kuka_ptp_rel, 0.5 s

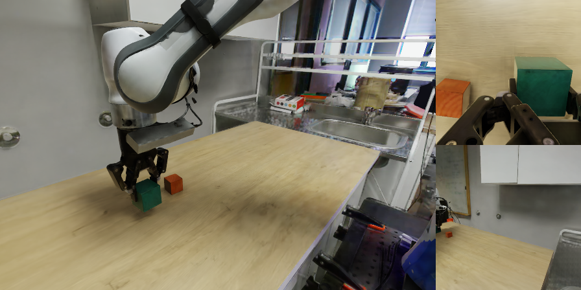R joints 30 29 1 -103 -1 130 29, 558 331 61, -2 -1 -100, -4 100 -1, 51. Camera 119 557 370, 63 -69 -37, -73 -68 2

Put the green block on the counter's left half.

PTP_REL {A1 -0.10, A2 1.01, A3 -0.02, A4 -0.09, A5 0.25, A6 1.02, A7 -0.35}
GRIP(11.1)
